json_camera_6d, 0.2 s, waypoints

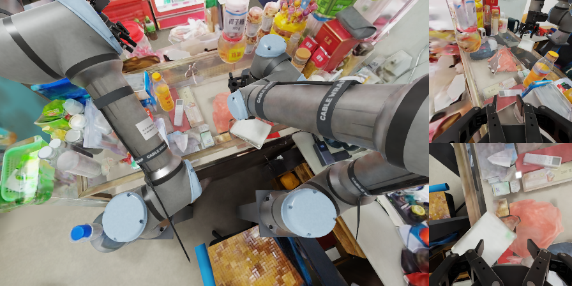R 131 -142 753, -9 41 91, -16 -91 39, 88. L -364 -425 756, 71 43 56, -12 86 -50, 42. Camera 737, 1 -37 -93
{"right": {"position": [0.131, -0.142, 0.753], "rotation": [-0.983, 0.109, -0.146, -0.158, -0.906, 0.391], "gripper": 0.088}, "left": {"position": [-0.364, -0.425, 0.756], "rotation": [0.694, -0.294, -0.658, -0.116, 0.856, -0.504], "gripper": 0.042}}

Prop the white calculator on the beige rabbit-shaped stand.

{"right": {"position": [0.143, -0.130, 0.747], "rotation": [-0.985, -0.105, -0.140, 0.030, -0.888, 0.458], "gripper": 0.088}, "left": {"position": [-0.364, -0.425, 0.756], "rotation": [0.694, -0.294, -0.658, -0.116, 0.856, -0.504], "gripper": 0.042}}
